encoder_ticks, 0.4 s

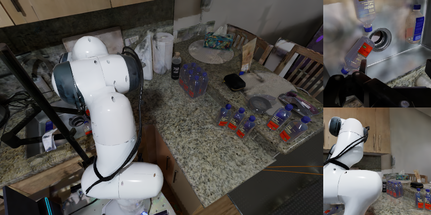R joints 53 20 30 -118 24 146 -9, 34 641 160, -36 26 -90, -87 26 43, 87. Camera 0 -207 897, 38 52 -76, 80 -60 0
2646,2279,2392,705,2322,3709,1949,87

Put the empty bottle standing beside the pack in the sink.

done
